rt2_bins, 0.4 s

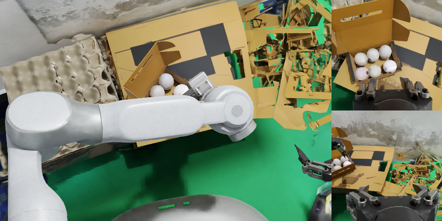R 298 -336 381, 78 21 -60, 25 -97 -1, 97. L 452 -70 292, 35 15 -92, 51 -86 6, 51. Camera 153 32 1382, 25 -3 -97, -12 -99 0

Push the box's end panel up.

0 128 128 128 128 128 128 0 117 130 130 129 130 135 119
